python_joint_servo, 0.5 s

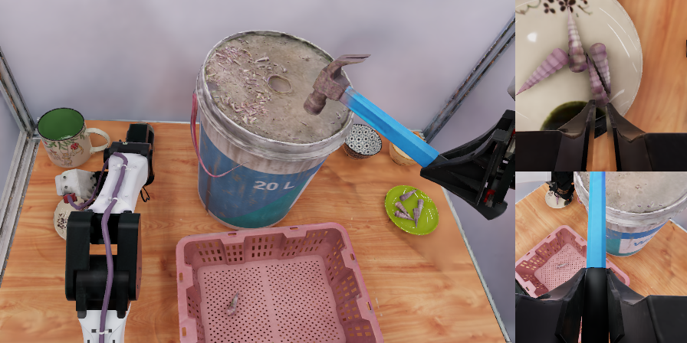R joints 15 85 130 -69 -30 -9, 288 -146 476, 64 69 -35, 72 -69 -6, 21. L joints -3 137 112 -57 -40 -109, 503 360 27, 12 64 -76, 93 20 32, 12. Camera 6 193 867, 56 -19 -81, -10 -98 16
right.servo_j([0.266, 1.478, 2.262, -1.199, -0.521, -0.164])
right.gripper.move(0.021)
left.servo_j([-0.050, 2.397, 1.958, -1.001, -0.699, -1.894])
left.gripper.move(0.012)

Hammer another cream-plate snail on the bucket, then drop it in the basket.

right.gripper.move(0.000)
left.servo_j([-0.050, 2.397, 1.964, -0.999, -0.695, -1.897])
left.gripper.move(0.027)
